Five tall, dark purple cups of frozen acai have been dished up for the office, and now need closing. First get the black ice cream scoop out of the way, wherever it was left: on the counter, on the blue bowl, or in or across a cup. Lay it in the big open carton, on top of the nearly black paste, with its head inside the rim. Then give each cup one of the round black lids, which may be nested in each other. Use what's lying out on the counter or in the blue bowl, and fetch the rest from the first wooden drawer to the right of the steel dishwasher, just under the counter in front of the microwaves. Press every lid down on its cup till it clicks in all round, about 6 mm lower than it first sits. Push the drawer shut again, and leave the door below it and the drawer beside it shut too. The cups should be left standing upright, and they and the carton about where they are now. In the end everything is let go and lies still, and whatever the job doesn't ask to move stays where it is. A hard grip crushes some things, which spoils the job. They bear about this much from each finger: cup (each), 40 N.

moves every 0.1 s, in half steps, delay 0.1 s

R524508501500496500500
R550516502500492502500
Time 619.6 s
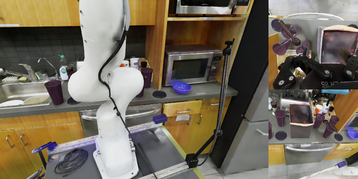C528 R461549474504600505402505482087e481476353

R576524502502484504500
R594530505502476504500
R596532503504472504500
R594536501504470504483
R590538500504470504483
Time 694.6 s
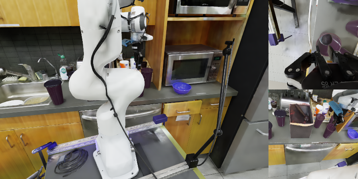C528 R506587475501600491472509596029e482477372

R570538495
R572540493500498500500
R580544490
R566536491500500500500
R566538491504500502500
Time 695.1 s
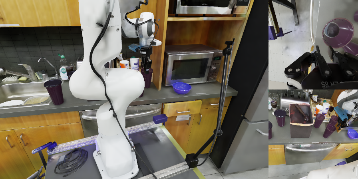C528 R520594474502600491474509596029e484478376

R568542489508500502500
R575548486510500504500
R559538487508500506500
R557540485514500507500
R559542487520500507500
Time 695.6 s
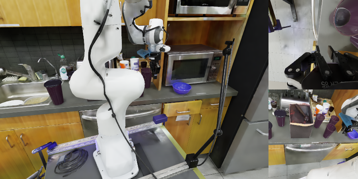C528 R533601471502600496476505597029e486479379

R567548483524500507500
R555540483518500507500
R557542481518500507500
R561544483520500507500
R569550483524502507500
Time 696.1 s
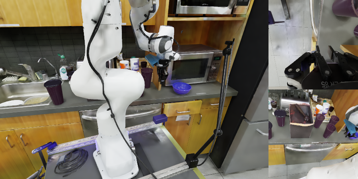C528 R544609468499600509477491597029e488479381

R559542483518500505500
R561546481518500503500
R563548483522500505500
R571554481524502505500
R559546485518500503500
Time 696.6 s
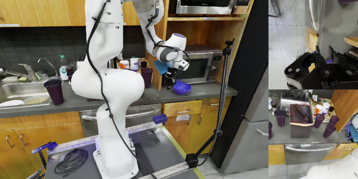C528 R555617464496597523480477595029e491481387

R561550487518500503500
R566550497522500503500
R574556496526500505500
R564548499522500503500
R564554501522500505500
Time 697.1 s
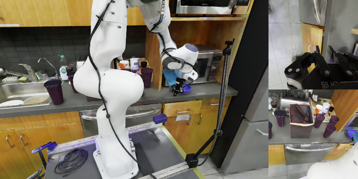C528 R566625458495594535483465592029e497485393

R564556507526498507500
R570562507528498509500
R561552509524498507500
R563558511526500507500
R563564517528500507500
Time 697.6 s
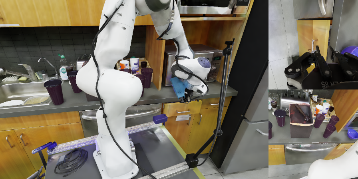C528 R577635453493589546485454587029e507492399

R569572517532500506500
R559560517526500505500
R559568523526500505500
R554568533526500503500
R550568538526498503500
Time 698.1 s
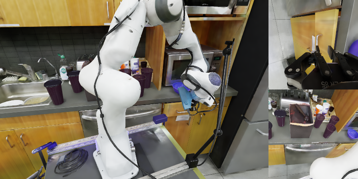C528 R585645452490582557488442581029e519502402

R546564536524498503500
R538550532520500501500
R532540535516500501500
R524530539514500499500
R518524541512500499500
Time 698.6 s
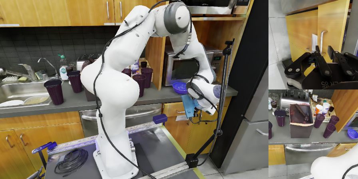C528 R590655454488577562488437576029e527511405

R516520539512502499500
R516520535510502500500
R516520531510502500500
R515520529510502500500
R515520529510502500500
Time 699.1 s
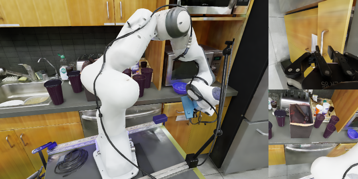C528 R590659457488577563488436576029e528515407

R515514525510502500500
R515510523510502498500
R515504521510502498500
R513502519510502498500
R513502519508502500500
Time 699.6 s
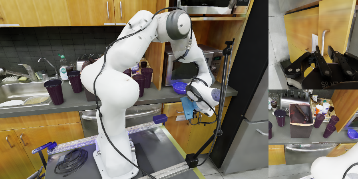C528 R591661458488577563488436576029e529517408

R513502519508502500500
R511502516508502500500
R508502510
R504502504
hold
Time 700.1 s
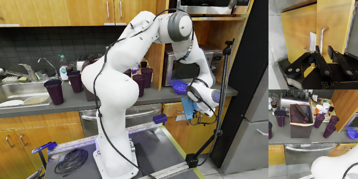C528 R592661460489574566488433573029e531518407

hold
R498496502
R498498502
hold
hold
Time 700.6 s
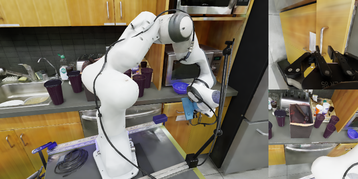C528 R593661461489574567488432573029e531519407

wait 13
R496512506
R495522514
R495530520
R497536524
R503530520
R507528518
R511526518
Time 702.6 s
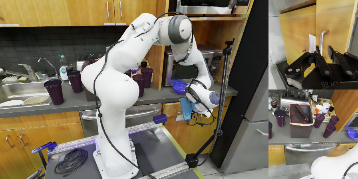C528 R590664463487574567488432573029e531521409

R511524518
R511524519
R509526520
R509526518
R511522512
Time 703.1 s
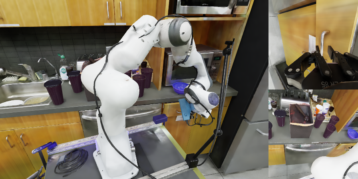C528 R590667466487573567489432572029e532523410

R512518507
R512514505
R512512505
R512510505
R510510504
